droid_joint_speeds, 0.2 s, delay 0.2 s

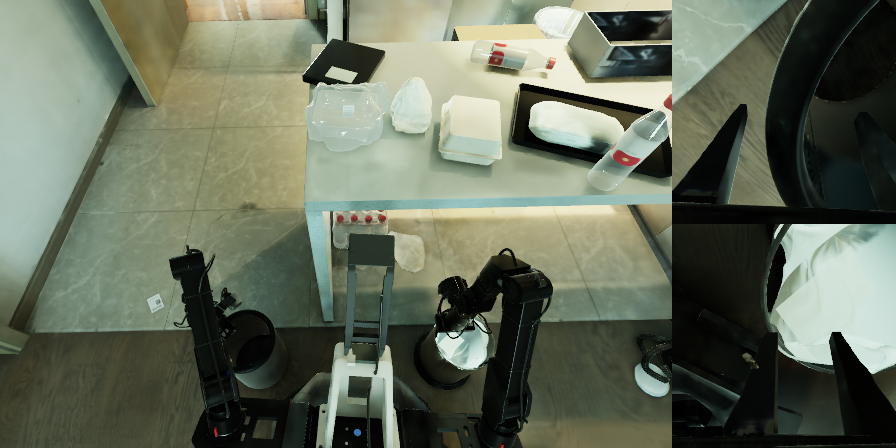R joints 15 98 -30 -9 -9 9, 223 -278 361, -1 0 -100, 8 -100 0, 25. L joints 30 121 -25 -43 -28 59, 229 436 292, 22 -15 -96, -59 -80 -1, 58. Camera -112 43 1477, 54 4 -84, 5 -100 -1

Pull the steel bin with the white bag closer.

[-0.69, -0.02, -0.04, 0.06, 0.36, -0.51, 0.74, 0.00, 0.00, 0.00, 0.00, 0.00, 0.00, 0.42]
